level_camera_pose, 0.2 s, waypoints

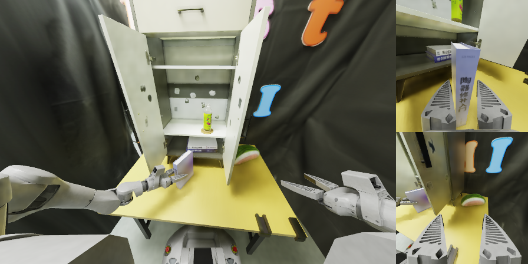R 423 422 311, -22 49 84, 97 -1 26, 119. L -111 624 521, 70 33 64, 69 -7 -72, 80. Base. Camera 765, 0 50 86, 100 0 0
R606606328478549584597499526119 L472656380570533564569493428080 B500500500

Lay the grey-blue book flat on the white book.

L472656381569534564570492429038
